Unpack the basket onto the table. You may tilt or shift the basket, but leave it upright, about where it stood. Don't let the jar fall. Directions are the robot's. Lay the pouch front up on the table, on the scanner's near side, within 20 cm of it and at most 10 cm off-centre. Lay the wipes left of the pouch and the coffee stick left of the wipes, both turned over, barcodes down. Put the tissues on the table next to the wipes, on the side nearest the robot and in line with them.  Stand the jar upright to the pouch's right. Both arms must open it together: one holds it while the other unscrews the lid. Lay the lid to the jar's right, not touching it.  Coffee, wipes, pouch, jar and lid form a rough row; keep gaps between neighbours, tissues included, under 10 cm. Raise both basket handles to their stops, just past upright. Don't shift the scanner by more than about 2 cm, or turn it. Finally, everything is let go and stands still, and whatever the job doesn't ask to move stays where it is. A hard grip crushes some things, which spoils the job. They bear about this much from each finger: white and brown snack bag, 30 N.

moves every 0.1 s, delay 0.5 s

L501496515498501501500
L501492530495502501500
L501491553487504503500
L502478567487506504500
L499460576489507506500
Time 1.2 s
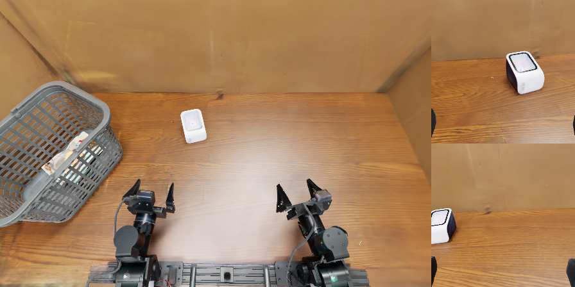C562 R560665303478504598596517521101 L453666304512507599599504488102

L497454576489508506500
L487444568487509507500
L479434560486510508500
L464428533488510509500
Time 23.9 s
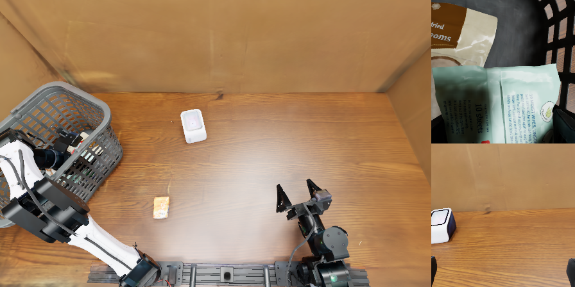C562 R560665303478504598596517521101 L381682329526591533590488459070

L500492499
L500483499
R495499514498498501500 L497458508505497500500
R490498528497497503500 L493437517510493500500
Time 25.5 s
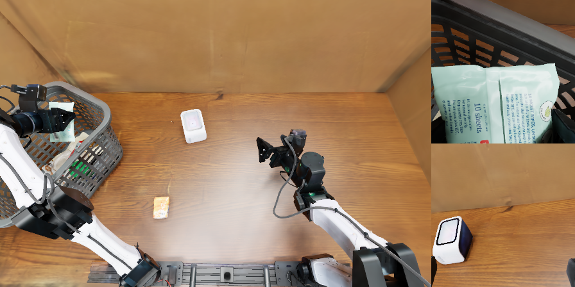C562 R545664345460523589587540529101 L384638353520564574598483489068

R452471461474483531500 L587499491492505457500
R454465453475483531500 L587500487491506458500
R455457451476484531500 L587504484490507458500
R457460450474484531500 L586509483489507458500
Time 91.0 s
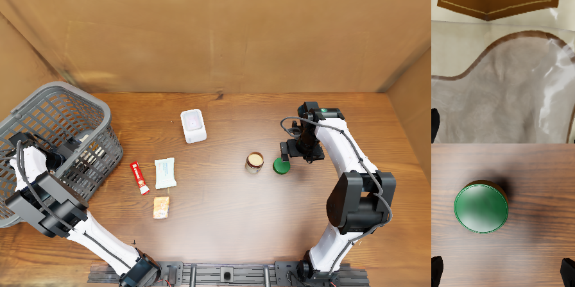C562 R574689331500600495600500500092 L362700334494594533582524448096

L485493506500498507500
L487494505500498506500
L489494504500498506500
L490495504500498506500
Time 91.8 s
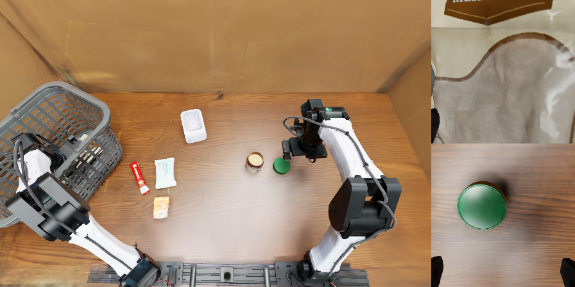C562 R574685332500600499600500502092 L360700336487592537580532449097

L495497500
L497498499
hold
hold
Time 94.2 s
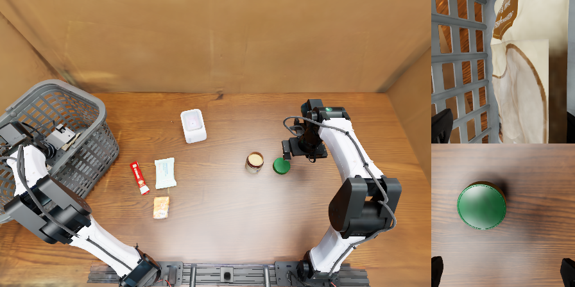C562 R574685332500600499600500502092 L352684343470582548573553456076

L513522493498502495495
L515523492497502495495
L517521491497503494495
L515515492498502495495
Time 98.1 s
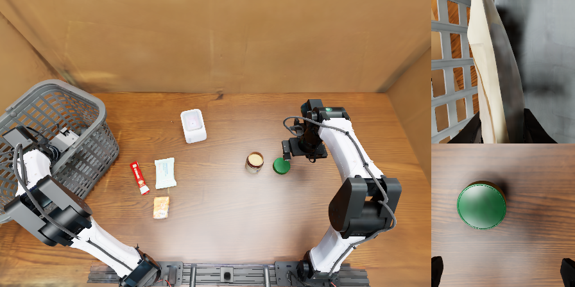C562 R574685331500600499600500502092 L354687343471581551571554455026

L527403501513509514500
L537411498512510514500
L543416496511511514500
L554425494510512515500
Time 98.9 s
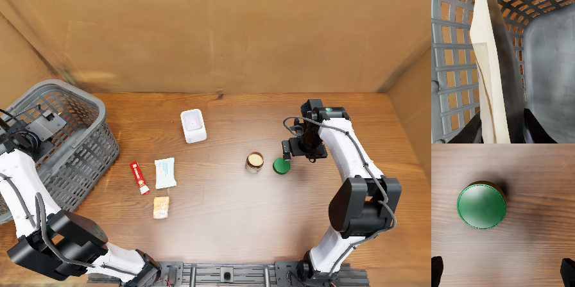C562 R574685331500600499600500502092 L369642336465569564558569457026

L572499489502508514500
L571511490501507512500
L568517491501506511500
L565527493501505509500
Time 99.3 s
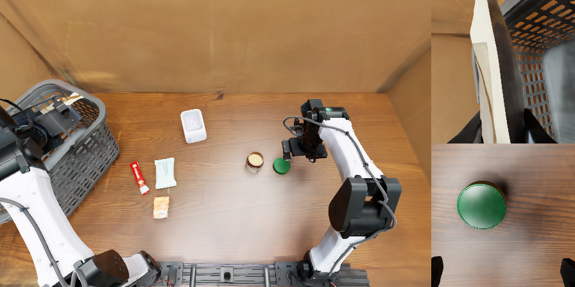C562 R574685331500600499600500502092 L392619332466554577539583459026

L561533496501504507500
L557541499500503505500
L555546502500503503500
L552552505500504501500
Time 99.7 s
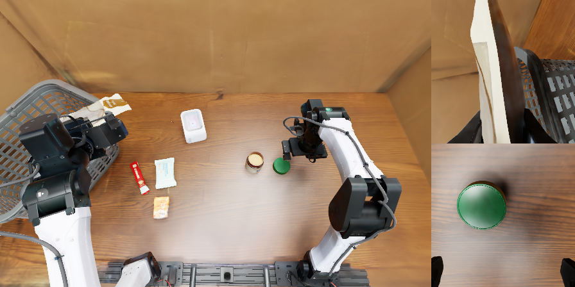C562 R574685331500600499600500502092 L423618327475545586519589458026

L550556507500505499500
L548560510499506498500
L548565512497508497500
L547572514495509496500
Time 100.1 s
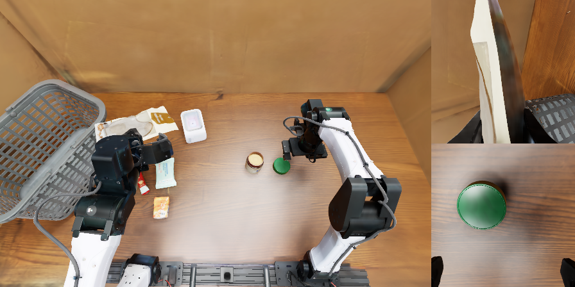C562 R574685331500600499600500502092 L450629326487542590504591458026

L547575513495511496500
L547578513494512495500
L547582512493514495500
L541579510492513495500
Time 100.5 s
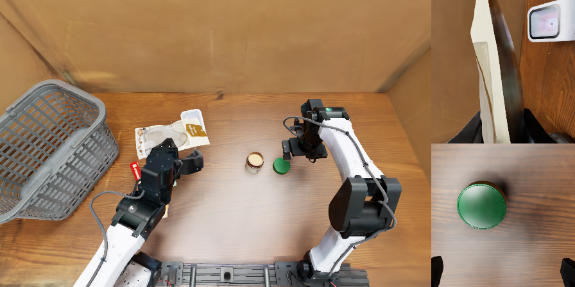C562 R574685331500600499600500502092 L470646328501539592500592461026

L535575506492512495500
L523564502493508496500
L513556498494505498500
L506545496495502499500
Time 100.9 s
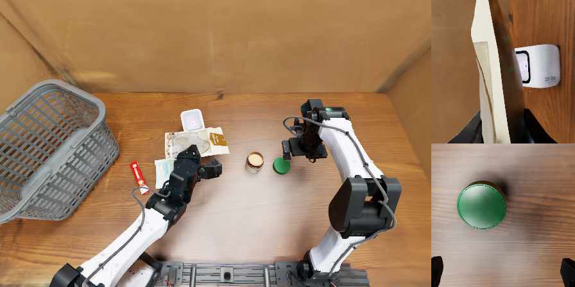C562 R574685331500600499600500502092 L485667333515539591499592461026

L503537496496500500500
L501528497496500500500
L501522497496499500500
L501516497
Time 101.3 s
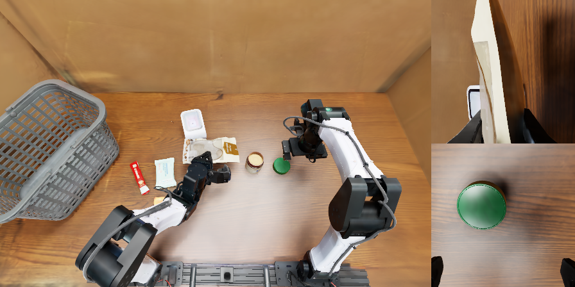C562 R574685331500600499600500502092 L495686336526540588499591458026

L501513498
L501511498
L501511498
L501511498
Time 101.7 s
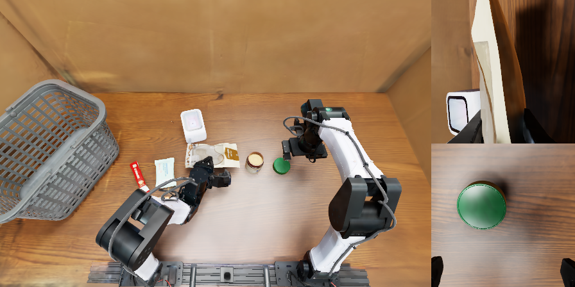C562 R574685331500600499600500502092 L496697336528542586498590456026

L500511498
L500508499
L499504499
hold
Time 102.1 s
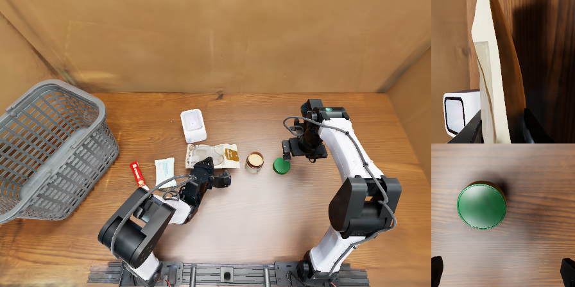C562 R574685331500600499600500502092 L496698336528543586498590456026

hold
L498501500
hold
hold
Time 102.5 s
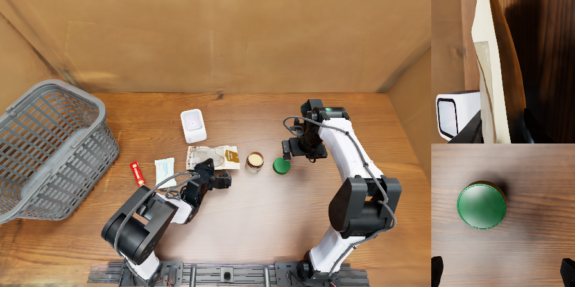C562 R574685331500600499600500502092 L496700335528544585498589454026

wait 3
L496501501
L492502500
L490503500
L489503500
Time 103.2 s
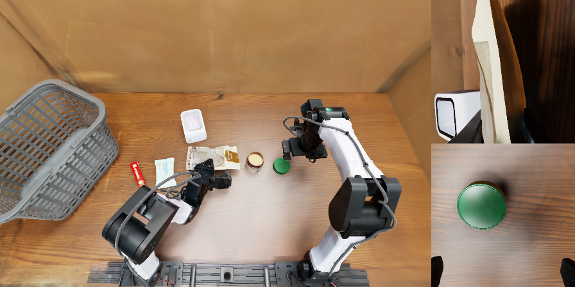C562 R574685331500600499600500502092 L496700335528545585499589454026

L493501499497502500540
L497500497493503500540
L499497493488503500524
L501488494486502497505
L502489493484501496518
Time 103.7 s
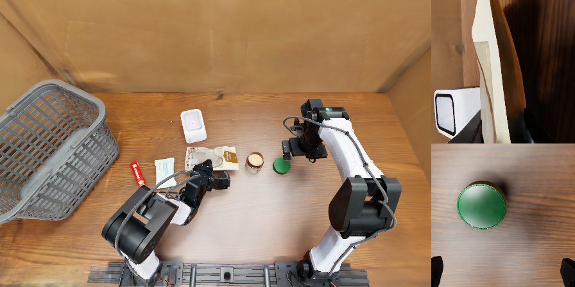C562 R574685331500600499600500502092 L494701335527544586500589454026

L503489493484501494516
L503492490483501494508
L503496488482501494500
L503495488484501494500
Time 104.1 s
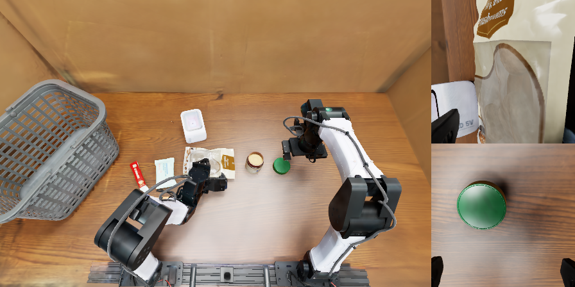C562 R574685331500600499600500502092 L492704332525555580496583444067

L504495488485501494500
L505493489489501494500
L506491492492501494500
L506481493496501494500
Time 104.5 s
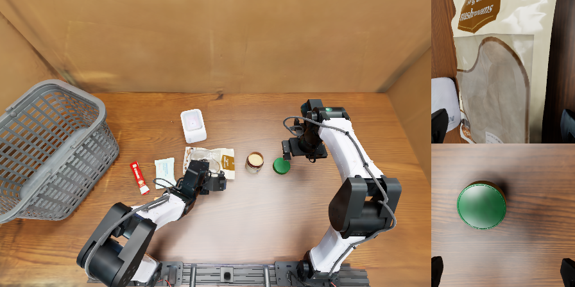C562 R574685331500600499600500502092 L490703328524571567496569428083

L506471495498501495500
L498446497501499492495
L491425500503496490495
L474416506505491484495
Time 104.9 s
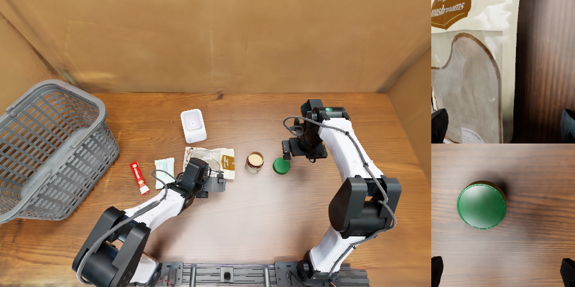C562 R574685331500600499600500502092 L490705323524581554497557418084

L460418511505487479495
L449427510503486477495
L449431507502488476495
L451430507503489476495
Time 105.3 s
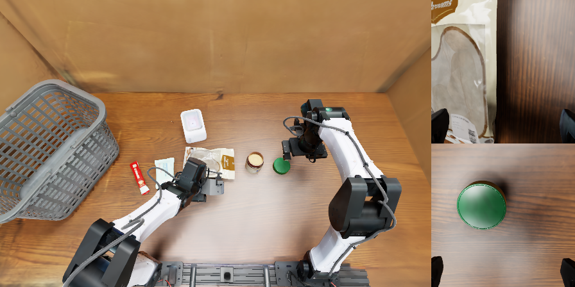C562 R574685331500600499600500502092 L487699318523585548498550413081

L453427506505491477495
L453426506506492477495
L452427507506492478495
L450433508506492478495
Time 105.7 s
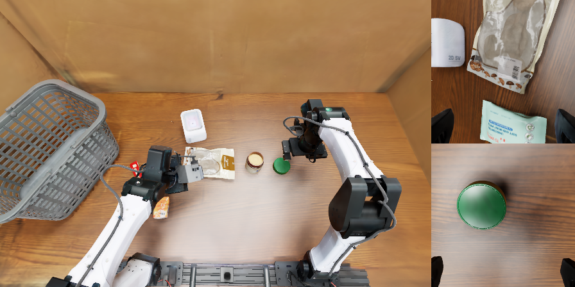C562 R574685331500600499600500502092 L472680320525581553520549415075

L448435509506491478495
L444439509506490477495
L441441510506489477495
L438449511506488477495
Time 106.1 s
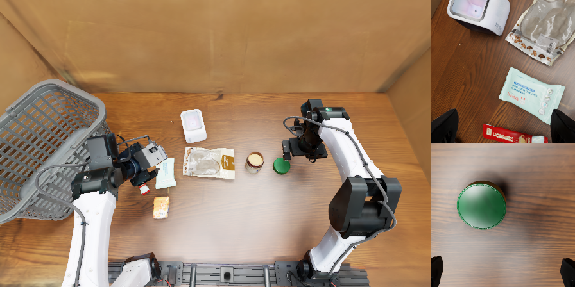C562 R574685331500600499600500502092 L447658322530576558552539424067

L436454512506487478495
L446469510506489481495
L456481509506491484495
L479492505505495488495
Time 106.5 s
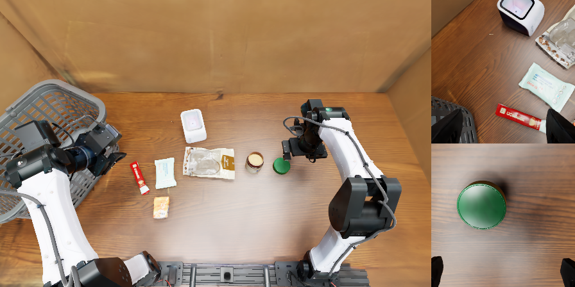C562 R574685331500600499600500502092 L425642324534570562573522435061

L493497503506498493495
L503495501505500495495
L505493499504500496495
L505488498505500497495
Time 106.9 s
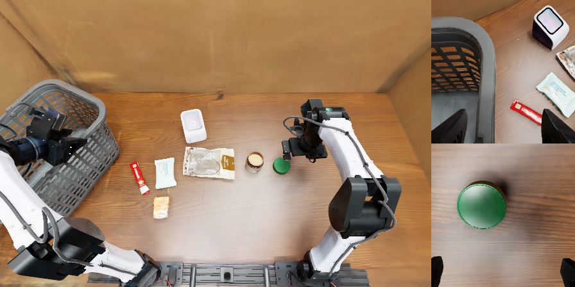C562 R574685331500600499600500502092 L402633328537564568586505449054

L505488498505501497495
L505488497505501497495
L505488497505501498495
L504489497504501498495
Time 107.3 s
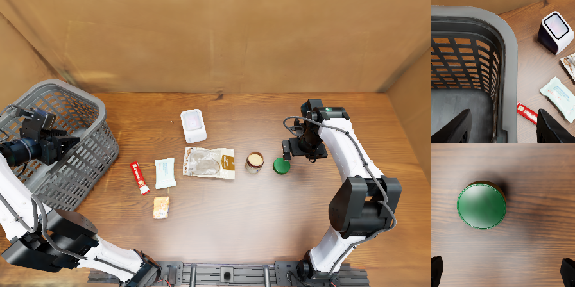C562 R574685331500600499600500502092 L398635329538561569588499452047

L504491497503501499495
L503492498
L502494499
L501495499
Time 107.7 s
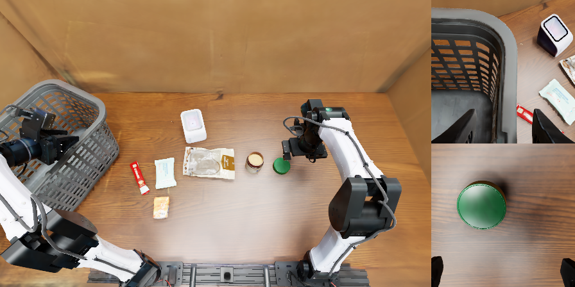C562 R574685331500600499600500502092 L398635329539560570588499452040

L501497499
hold
hold
hold
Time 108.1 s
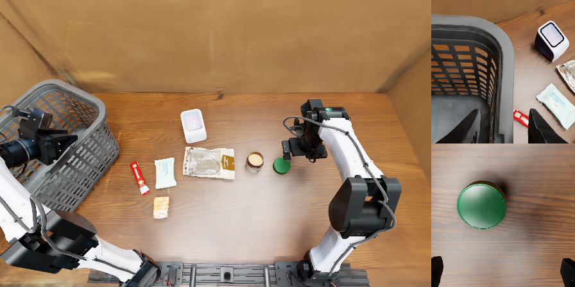C562 R574685331500600499600500502092 L398634329541557571588497452035

L501505503
L503510506
L508520511
L511529514497498498500
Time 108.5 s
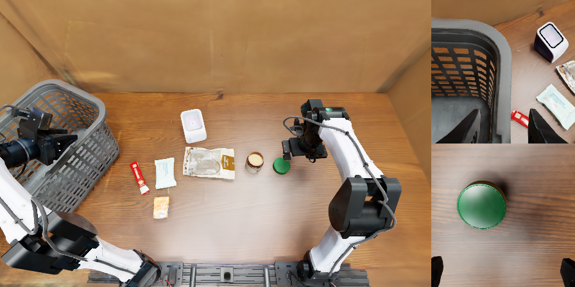C562 R574685331500600499600500502092 L399632329541557572587499452035

L516529518495498496500
L517525518494498495500
L515518519494498496500
L513514519495497496500
L511512517495497497500
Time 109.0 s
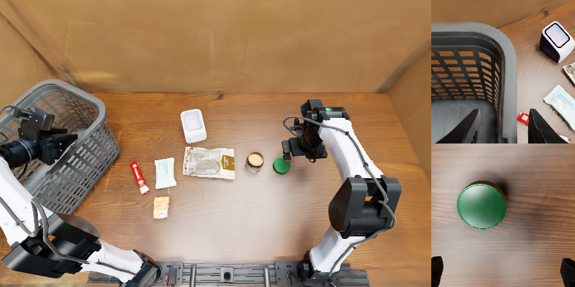C562 R574685331500600499600500502092 L399634331538555574587505451035

L510512514494497496500
L507511511495497497500
L505511510495498498500
L503512508496498498500
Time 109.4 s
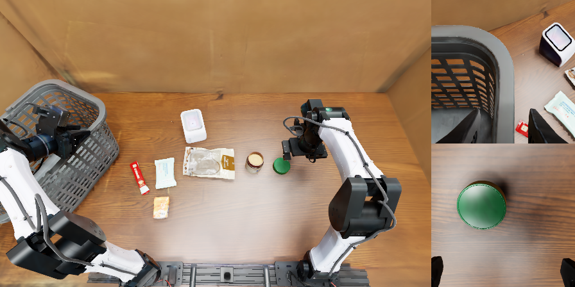C562 R574685331500600499600500502092 L404638337539555574587504451035

L503511508496498498500
L502512507496498498500
L502512507496498498500
L501512506496499499500
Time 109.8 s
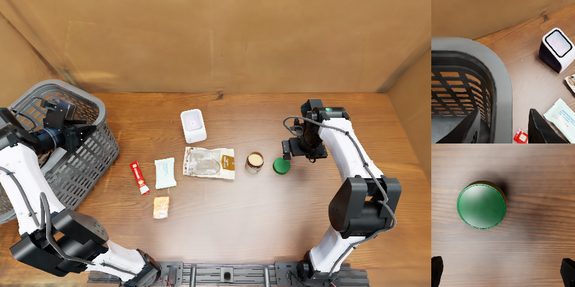C562 R574685331500600499600500502092 L407638341539555573587502451035

L501512505496499499500
L501512504496499499500
L500512504496499499500
L500512504497499499500
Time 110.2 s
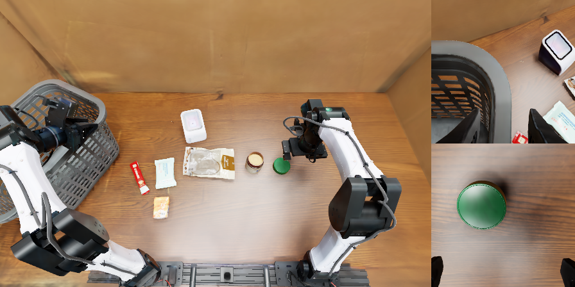C562 R574685331500600499600500502092 L407638342539555573588501452035

L499511503497499499500
L499510502497499498500
L499508501
L499507501
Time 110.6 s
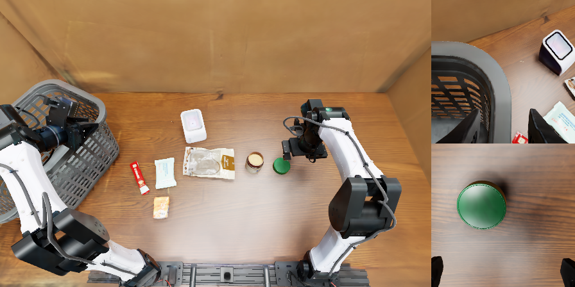C562 R574685331500600499600500502092 L408638342539556573588501452035

L500504500
hold
hold
hold
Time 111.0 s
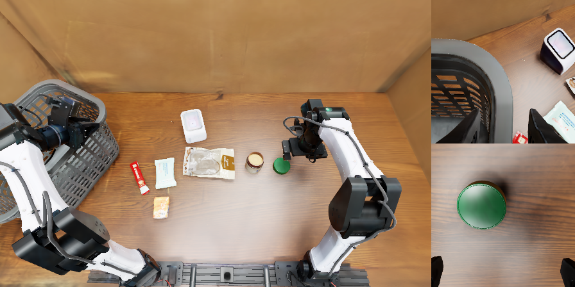C562 R574685331500600499600500502092 L408640343538557573588501453035

L500500500500501500495
L500500500500501500495
L500499500500501500494
L501498500501500501494
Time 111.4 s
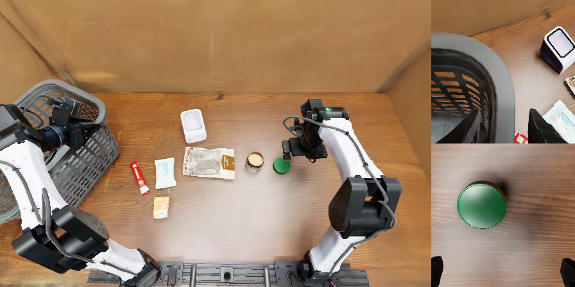C562 R574685331500600499600500502092 L408641343539558572588499453035

L500496500502500501494
L500496500501500501494
L501497500501501501494
L501496500501501501494
L501496500501500501494
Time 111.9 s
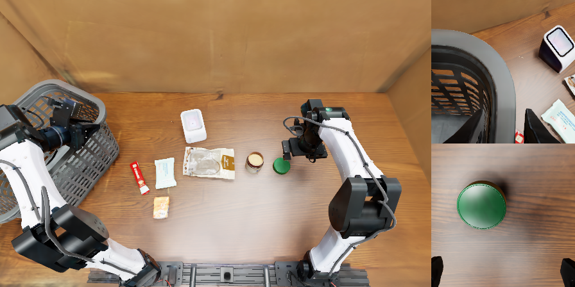C562 R574685331500600499600500502092 L408642343539558571588498453028

L501496500501500501495
L501497500501500500495
L501497500501500500507
L501497500
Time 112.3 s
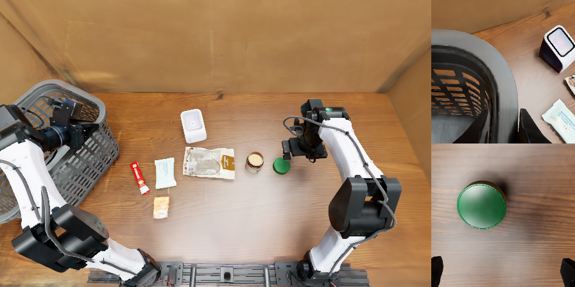C562 R574685331500600499600500502092 L407642343539558571588498453021

L501497500
L501497500
L501497500
L501497500
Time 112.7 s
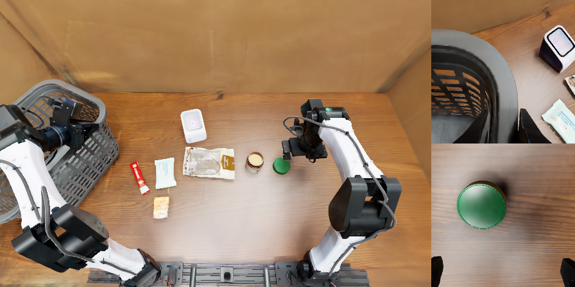C562 R574685331500600499600500502092 L407642343539558571588498453021

L501497500
L501497500
L501497499
L501497499
L501497500
L501497500
L501497499
L501497499501500501514
L501497500501501501513
L501499499500500500507
L499505500
L498507500
L498507500
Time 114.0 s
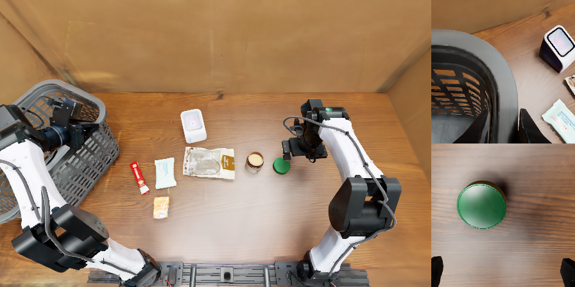C562 R574685331500600499600500502092 L407642344539558572588498453024

L498507501
L499507502
L499507504
L500507505
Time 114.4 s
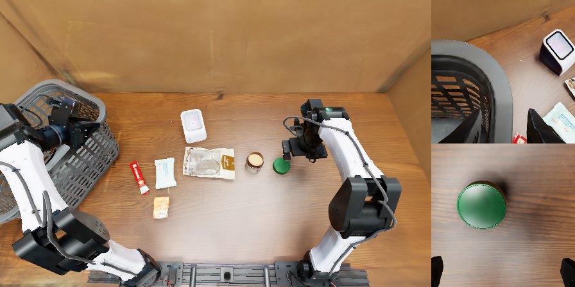C562 R574685331500600499600500502092 L408640343539556573588500453033

L499507506
L498507506
L497507505
L496507504
L495507504
L495507503
L495507503
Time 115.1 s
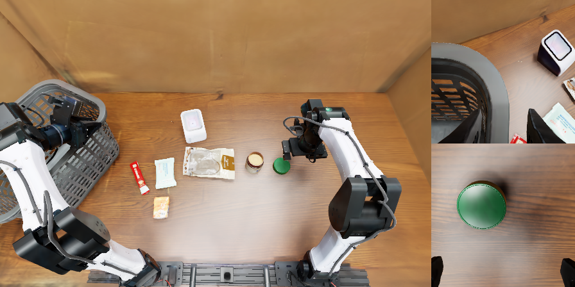C562 R574685331500600499600500502092 L409640344540556572588500452033

L496506503
L497504502
L498502501
hold
hold
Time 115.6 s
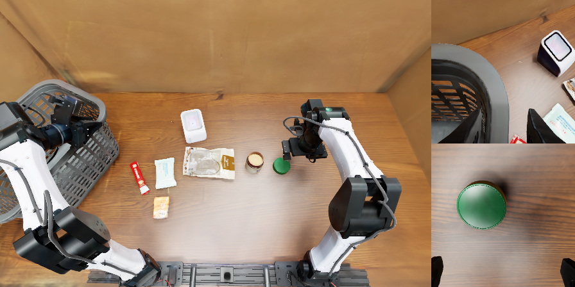C562 R574685331500600499600500502092 L409640344540557572588500452033

hold
L500499500500501500495
L500499501500501500495
L500499500501501500494
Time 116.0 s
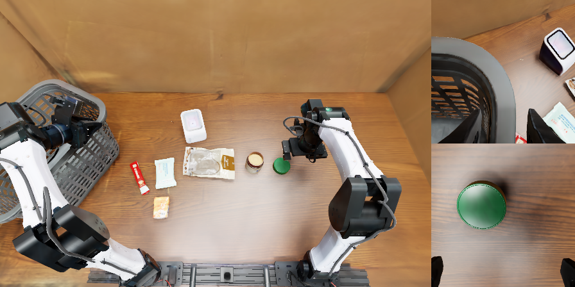C562 R574685331500600499600500502092 L408641345539558572588499453033

L501498499501501500494
L501498499501501500494
L501498499500501500494
L501498499501501500494
L500498500501500501494
L500498500501500501494
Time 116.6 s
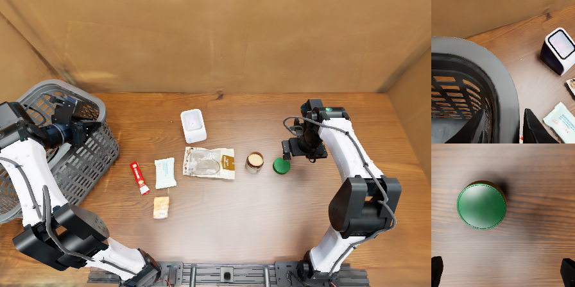C562 R574685331500600499600500502092 L408642345539558572588499453027

L500498500501500500495
L500498500501500500507
L500498500
L500498500
